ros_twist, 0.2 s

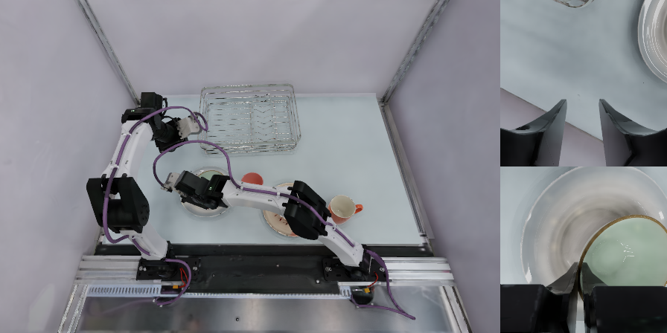R 229 205 73, 40 45 -80, 91 -33 27, 4. L 389 310 176, 39 -22 -89, -89 -34 -30, 37. Camera -176 11 955, 52 2 -86, 1 -100 -2

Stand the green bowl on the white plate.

right_twist: {linear: {x: 0.000, y: 0.001, z: -0.019}, angular: {x: -0.01, y: -0.01, z: -0.01}}
right_gripper: {position: 0.000}
left_twist: {linear: {x: 0.000, y: 0.000, z: 0.000}, angular: {x: 0.00, y: 0.00, z: 0.00}}
left_gripper: {position: 0.037}
